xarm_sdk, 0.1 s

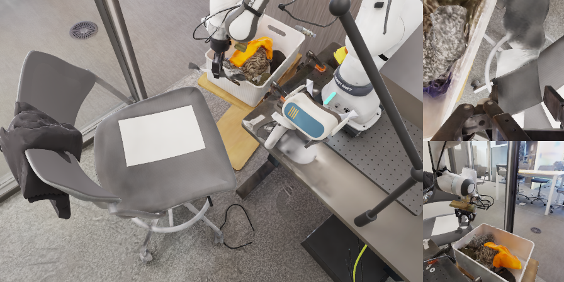R 274 -389 242, 16 14 -98, 79 57 21, 56. Camera 817 200 1218, -30 -34 -89, -76 65 0
arm.set_servo_cartesian([274.4, -389.2, 242.5, 167.9, -1.1, 125.9])
arm.set_gripper_position(539)

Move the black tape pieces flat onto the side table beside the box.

arm.set_servo_cartesian([231.7, -388.0, 254.3, 167.2, 0.3, 123.9])
arm.set_gripper_position(149)
